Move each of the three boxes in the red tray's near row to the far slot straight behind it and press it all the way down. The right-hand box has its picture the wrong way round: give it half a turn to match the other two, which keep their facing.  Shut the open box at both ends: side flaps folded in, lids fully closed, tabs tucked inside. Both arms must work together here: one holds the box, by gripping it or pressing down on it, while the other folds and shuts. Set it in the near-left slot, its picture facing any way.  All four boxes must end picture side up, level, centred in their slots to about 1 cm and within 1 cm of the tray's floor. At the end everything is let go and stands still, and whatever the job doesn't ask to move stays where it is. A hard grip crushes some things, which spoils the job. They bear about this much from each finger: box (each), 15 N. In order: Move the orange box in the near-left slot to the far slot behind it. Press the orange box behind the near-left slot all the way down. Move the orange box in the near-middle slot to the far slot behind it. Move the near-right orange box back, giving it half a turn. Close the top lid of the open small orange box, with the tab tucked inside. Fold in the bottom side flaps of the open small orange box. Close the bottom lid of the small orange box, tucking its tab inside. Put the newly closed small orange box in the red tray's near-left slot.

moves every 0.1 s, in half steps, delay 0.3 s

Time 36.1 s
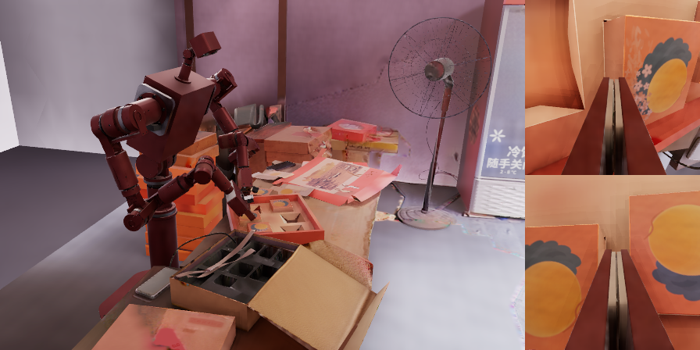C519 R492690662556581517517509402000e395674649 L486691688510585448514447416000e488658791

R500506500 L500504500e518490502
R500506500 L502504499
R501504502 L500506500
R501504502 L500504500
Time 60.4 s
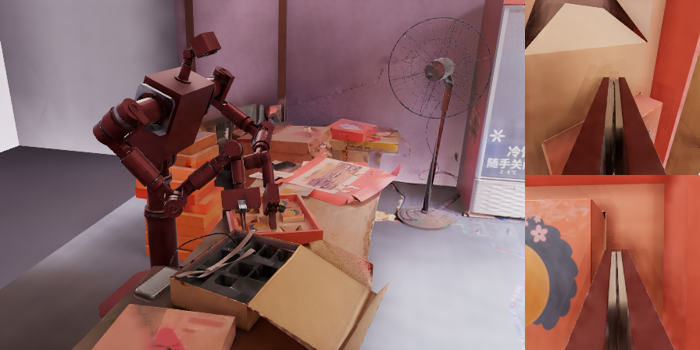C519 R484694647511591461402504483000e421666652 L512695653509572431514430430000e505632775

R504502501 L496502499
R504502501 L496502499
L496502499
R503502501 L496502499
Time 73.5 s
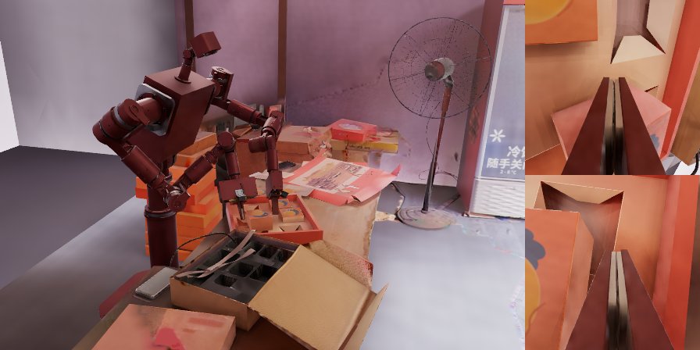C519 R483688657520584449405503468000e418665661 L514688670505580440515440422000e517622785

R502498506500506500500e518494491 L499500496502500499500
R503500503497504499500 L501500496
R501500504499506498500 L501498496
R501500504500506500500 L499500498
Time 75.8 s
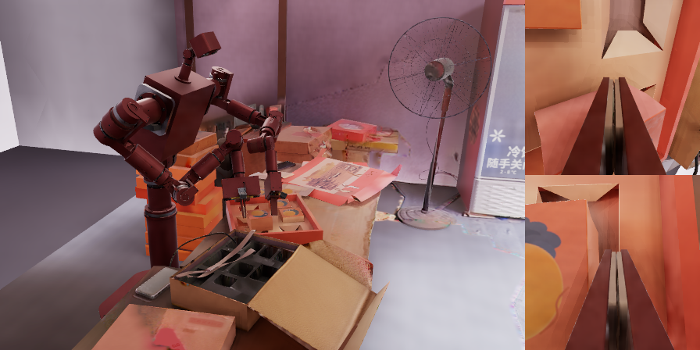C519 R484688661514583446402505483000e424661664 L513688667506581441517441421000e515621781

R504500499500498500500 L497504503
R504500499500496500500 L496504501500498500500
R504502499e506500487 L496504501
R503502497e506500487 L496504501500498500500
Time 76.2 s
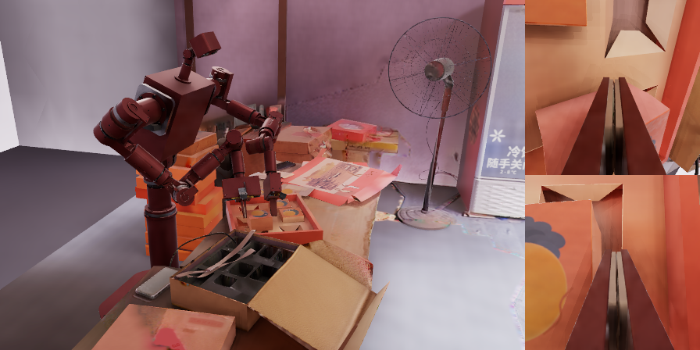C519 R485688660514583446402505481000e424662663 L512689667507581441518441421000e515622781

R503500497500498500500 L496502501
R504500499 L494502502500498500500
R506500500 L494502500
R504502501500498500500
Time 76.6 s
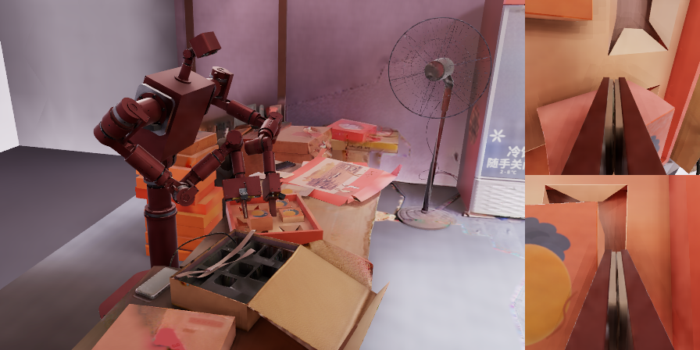C519 R486688660515583447402505479000e424662661 L512689668507581441519441421000e514623781

R503500501
R504500501 L496502499
R504500501 L496502499
R504500501
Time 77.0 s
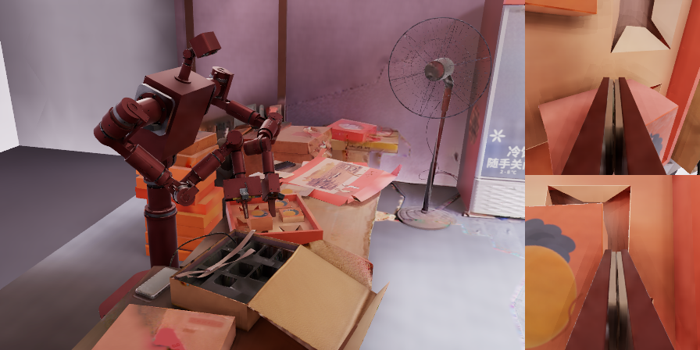C519 R486688660516583447402505479000e425662661 L511690668508581441520441422000e514623781

L497500499
hold
R503502501 L497500499
L496500499
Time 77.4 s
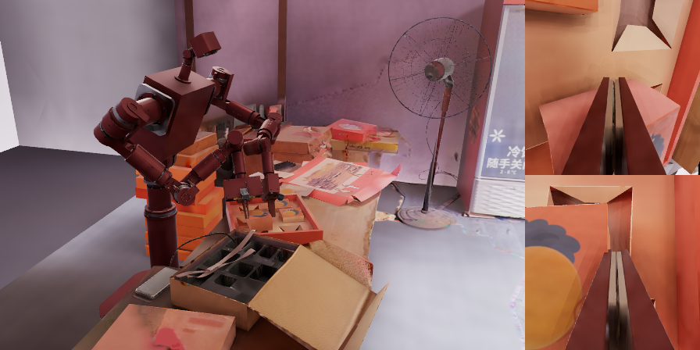C519 R487688660516583446402505478000e425661661 L511690668508581442520441422000e514623781

hold
R503500501
Le503490497
R503500501 L497500499e503490497
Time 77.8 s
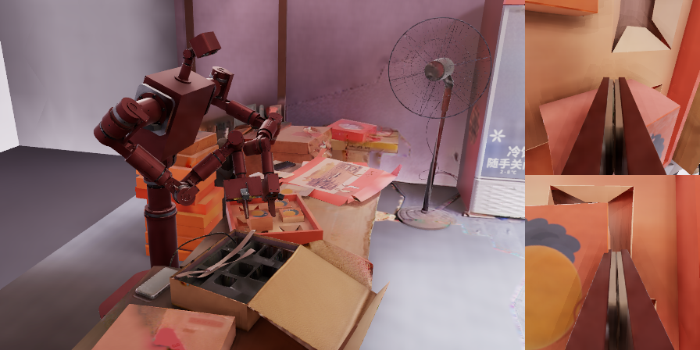C519 R487688660516583446403505478000e425661661 L511690668509581442519441421000e514623781

L496500499
R500500500 L500500500
L500500500
hold
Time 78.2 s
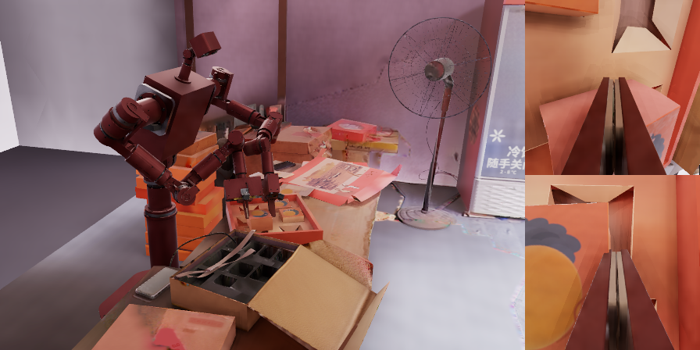C519 R487688660516583446403504478000e425661661 L511690668509581442519441421000e514622781

hold
R503490497500492500500 L498490501
R506480494500486500500 L499480504
R509484490500480500500 L500484506
R511492490500478500500 L500492506
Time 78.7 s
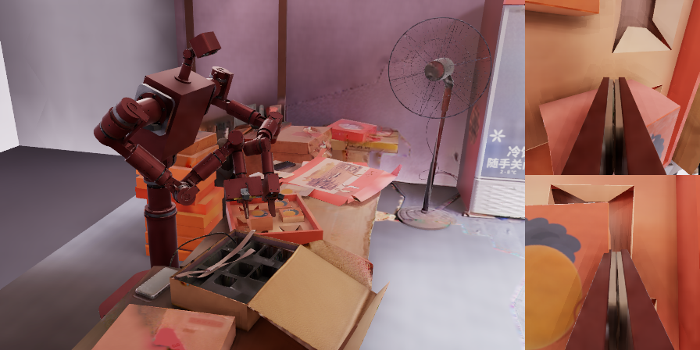C519 R487688660516583447403504477000e425661661 L511690668509581442520441421000e515622781

R509498490499482498500 L499496504
R510498492499484498500 L499496503
R508498493500482500500 L499496503
R508498493500484500500 L499496503
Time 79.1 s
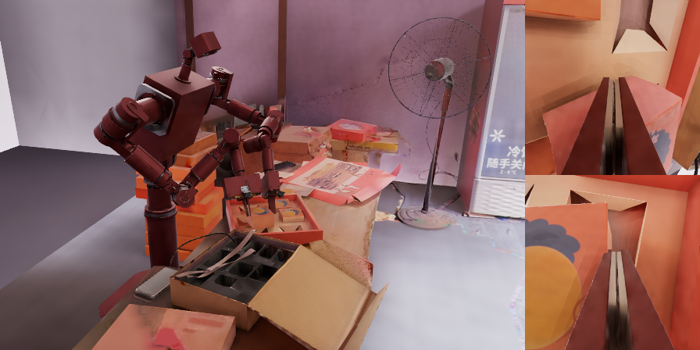C519 R489685658523583450407504463000e425663657 L511688670509581442520442421000e516621782

R507498495500490500500e489506498 L496496501
R506498498502490499500e487506500 L497498503
R506498498501490497500 L499498503
R507498495499490498500 L498496501
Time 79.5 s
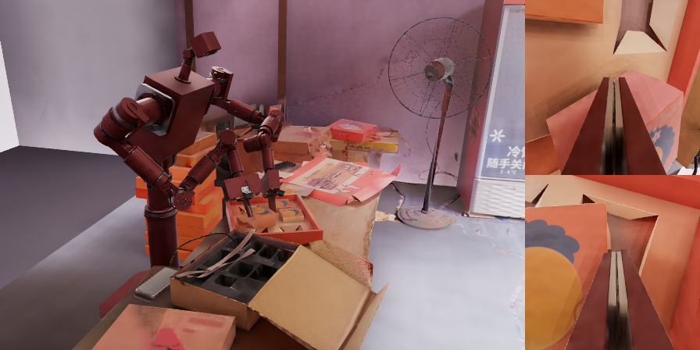C519 R490685657529583453412503452000e424664653 L511687670509581442520442421000e516621783

R507498495500490500500 L498496501
R506500498500490500500
R506500498500492500500 L496498501
R503498497
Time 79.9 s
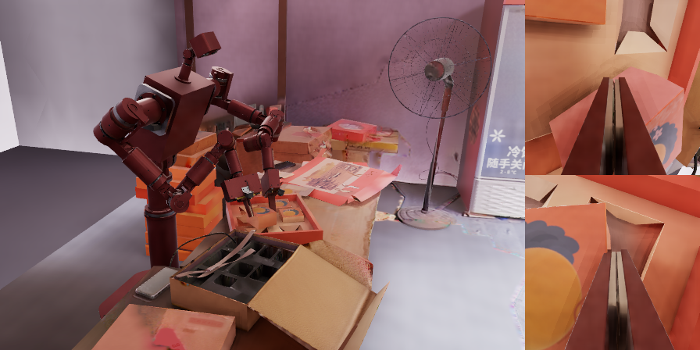C519 R491684656533583455416504446000e423665652 L511687671509581442520442421000e517621784

R504498499502494499500e489504506
R506498498502492499500e487506505 L498498501
R506500498500494500500
R506500498500492500500 L498496501
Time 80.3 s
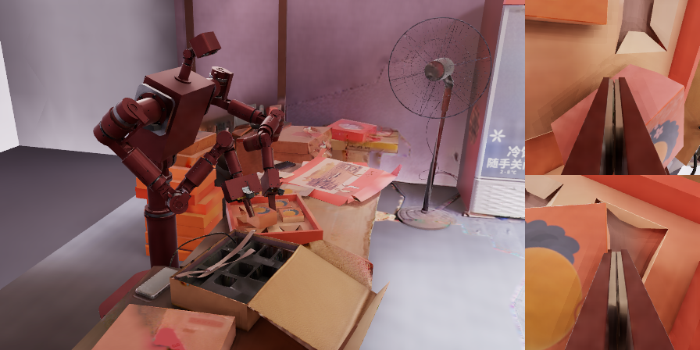C519 R492684655535583457419504441000e422666650 L511686672509581442520442421000e517621784

R506498498499492498500 L498496501
R504498499499492498500
R504500499500492500500
R506500498502492499500 L497498499
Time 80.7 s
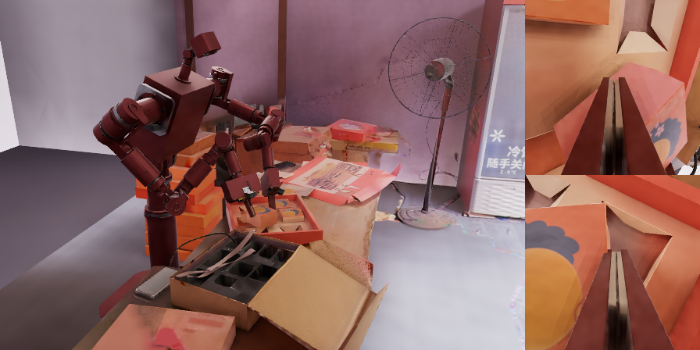C519 R493684655537583459423504437000e421667650 L511686672509581442520442421000e517621784

R504500499
Re495502510
Re496500512
hold
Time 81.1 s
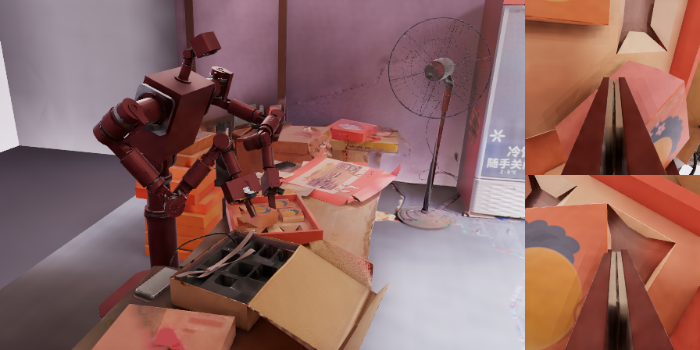C519 R493683654540583462426504432000e420667648 L511686672509581442520442421000e517620784

hold
hold
R509500497500490500500 L499498498
R516498492500480500500 L501496497
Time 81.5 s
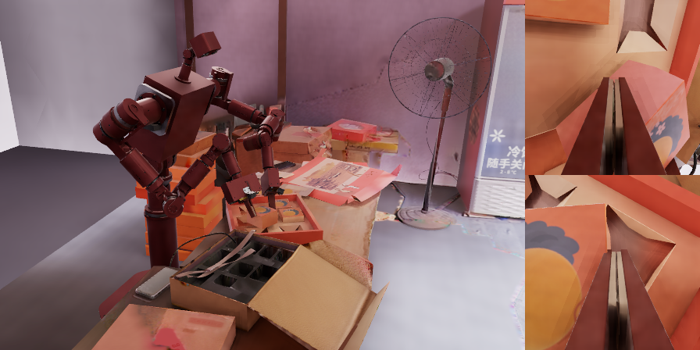C519 R493683654540583462427504432000e419668648 L511686672509581442520442421000e517620784

R517498489500480500500
R516500490500482500500
R514500493500482500500 L499498498
R514498493502484499500e489506493 L499498496
R512498493502486499500e487506500 L499496496
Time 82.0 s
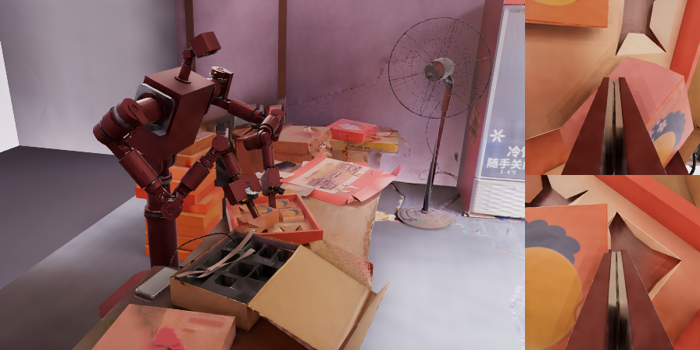C519 R496683652544583467436504423000e419668644 L511686672509581443520442421000e517620784

R509500497502488499500 L499496496
R509500497500488500500 L499498496
R509500497500488500500
R509500497502490499500 L499498496
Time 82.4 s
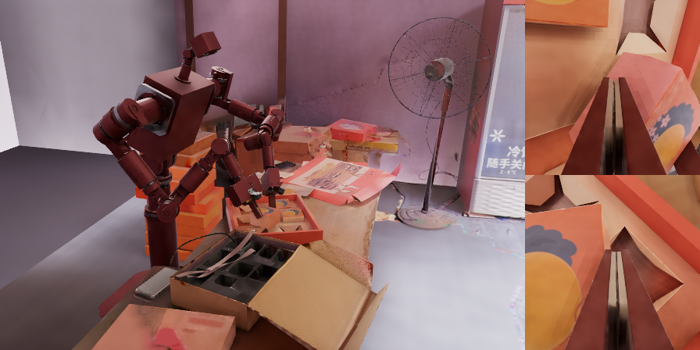C519 R499683650548583473445504417000e418669642 L511686672509581443520442421000e517620784

R509500497502492499500e491504505 L499496496
R508500497500492500500e491504512 L499498498
R504502501500494500500
R504500501502494499500 L499498496
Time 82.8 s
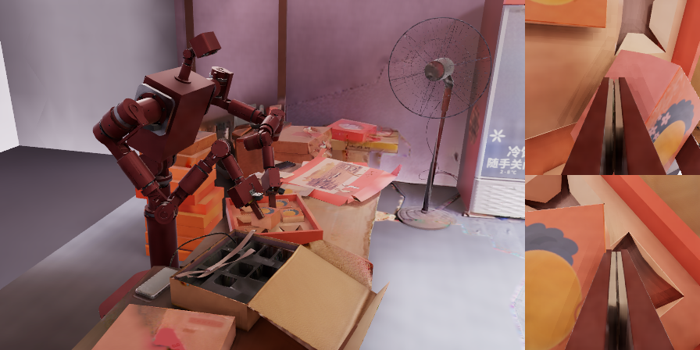C519 R501683649550583477452504412000e417669639 L512686672509581443520442421000e517620784

R504500501502494499500 L499498496
R504500501500494500500 L499498496
R506500500500494500500e495502510 L499498496
R506500500500494500500e494502513
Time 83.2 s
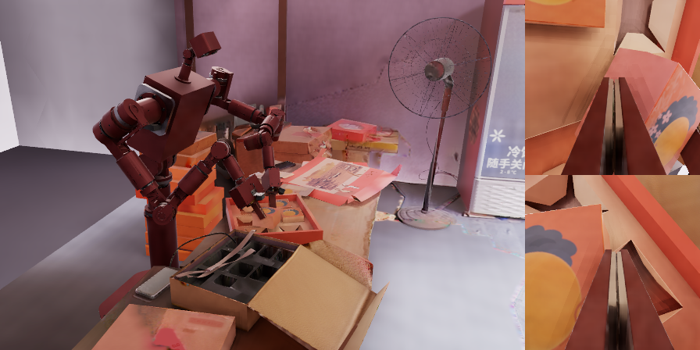C519 R502682649551583479456505410000e416669640 L512686672509581443520442421000e517620784

R504502501 L497498499
R504500501502496499500 L499498498
R504500501502494499500 L499498496
R504500501500494500500 L499496496
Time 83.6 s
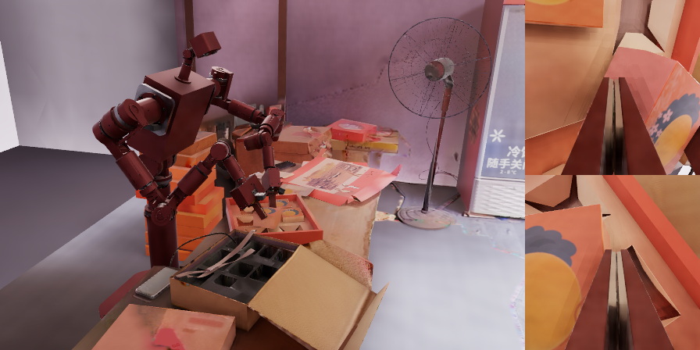C519 R503682648552583481460504408000e416669641 L512686671509581443520442421000e517620784

R504500501500494500500 L499496498
R504500501502494499500e496500508
R504500501502494499500e496500512 L499498496
hold
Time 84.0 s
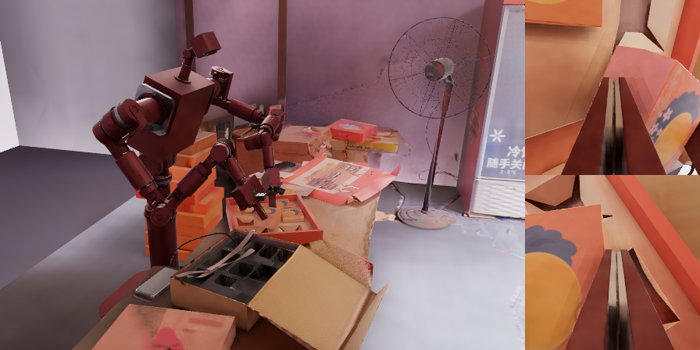C519 R503682648553583483464504407000e416670640 L512685671509581443520442421000e517620784

hold
hold
hold
R512504498501490502500 L502500495
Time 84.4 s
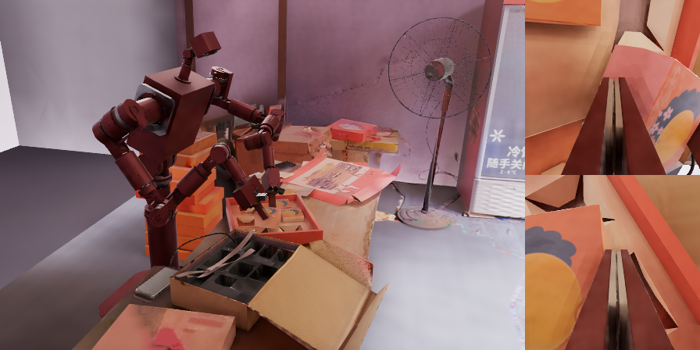C519 R504682647554583485467505406000e415670640 L511685671509581443520442421000e517620783

R523504492501478502500 L505502490
R524502491502478499500 L505502490
R524504491502478499500 L503502490
R524504491500476500500e506496487 L504502488
R524504491500478500500e506496494 L504500488
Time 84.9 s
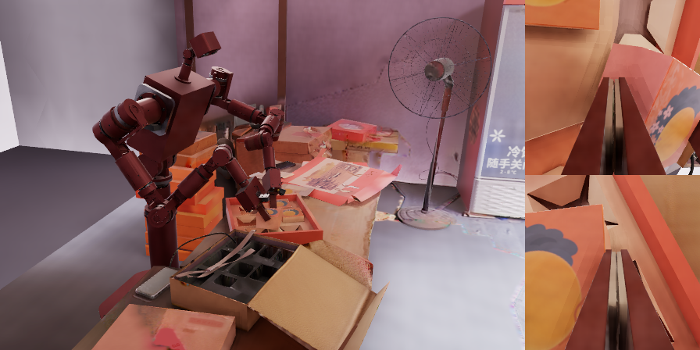C519 R507683646554583491476504403000e416669637 L512686670508582443520442421000e517619783

R524504496502480499500 L505500490
R526504495502478499500 L506502487
R523504494502478499500 L504502488
R525502498503488497500 L512500492499500496500
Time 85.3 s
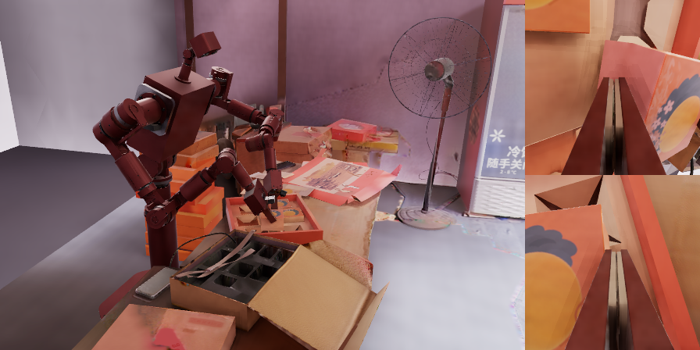C519 R512684644555583500493504400000e417668634 L513687668508582443520442421000e516619781

R526500501502496495500e505498515 L522500496500500494500
R524502502502496495500e504500522 L523498498500500494500
R522504503 L521498499501500496500
R520502503502498495500 L518498498501500496500
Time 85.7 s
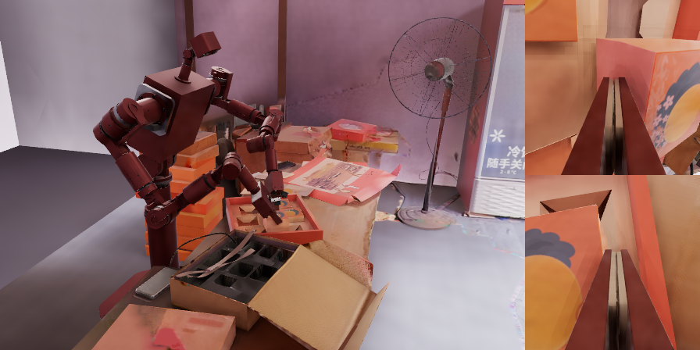C519 R518684643557582507505505400000e419667630 L515687667509581442519442421000e515619780

R518500504 L516500498501500496500
R516502503501500497500 L515500499501500496500
R513502502501500497500 L512498498499500496500
R511502502501500497500e499500522 L512498498
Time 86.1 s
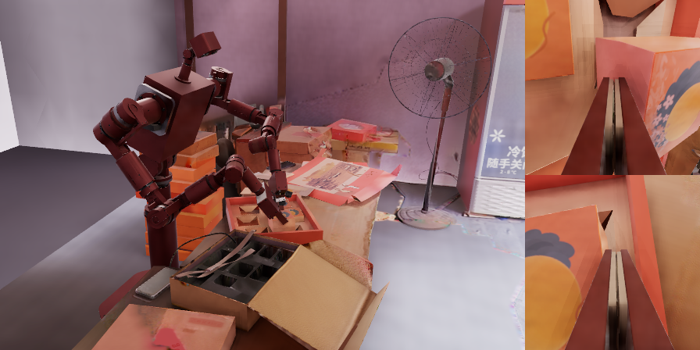C519 R522684643560580509508505400000e420667633 L520687667512581443517442420000e515618779

R512500504501500497500e498500524 L513498500499500496500
R511502507503500497500 L510498499
R510502503 L510498499501500496500
R507502502501500497500 L508500499
